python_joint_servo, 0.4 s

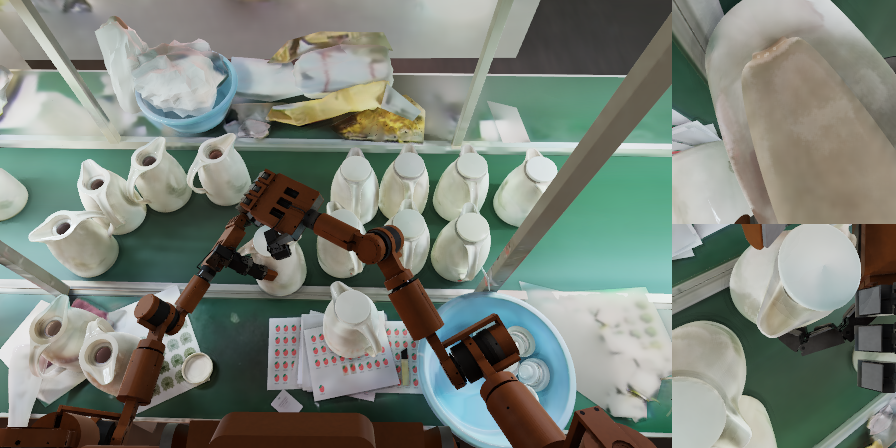R joints 146 -106 -116 -51 56 37 -52, 532 112 239, -16 -22 -96, -98 -6 17, 89, tips -130 -40 141, -193 -141 127, -171 -172 123, -145 -197 111. L joints -92 -76 -83 78 46 29 65, 519 141 126, -49 -76 -43, 76 -13 -63, 89, tips -127 32 146, -188 154 114, -162 182 115, -131 203 105. Camera 27 -47 1271, 47 2 -88, 1 -100 -2
right.servo_j([2.548, -1.844, -2.022, -0.892, 0.980, 0.647, -0.900])
right.gripper.move(0.089)
right.move_thumb(-0.130, -0.040, 0.141)
right.move_index(-0.193, -0.141, 0.127)
right.move_middle(-0.171, -0.172, 0.123)
right.move_ring(-0.145, -0.197, 0.111)
left.servo_j([-1.607, -1.335, -1.454, 1.365, 0.799, 0.501, 1.134])
left.gripper.move(0.089)
left.move_thumb(-0.127, 0.032, 0.146)
left.move_index(-0.188, 0.154, 0.114)
left.move_middle(-0.162, 0.182, 0.115)
left.move_ring(-0.131, 0.203, 0.105)

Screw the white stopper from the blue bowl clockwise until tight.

right.servo_j([2.602, -1.810, -2.065, -0.752, 1.385, 0.677, -1.232])
right.gripper.move(0.088)
right.move_index(-0.194, -0.141, 0.127)
right.move_middle(-0.172, -0.172, 0.123)
left.servo_j([-1.602, -1.336, -1.452, 1.367, 0.797, 0.499, 1.130])
left.gripper.move(0.087)
left.move_thumb(-0.127, 0.032, 0.147)
left.move_index(-0.189, 0.154, 0.115)
